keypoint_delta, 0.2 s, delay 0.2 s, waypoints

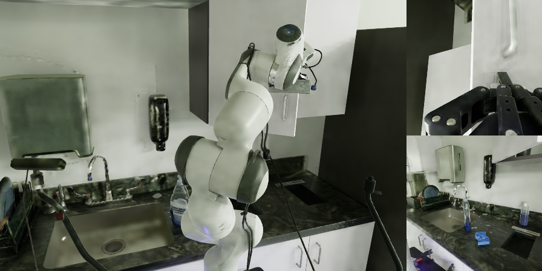R 336 154 1162, 27 55 79, -94 -1 33, 0. Camera 818, 0 29 96, 100 0 0

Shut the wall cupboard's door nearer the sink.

R533490589495503500495503499
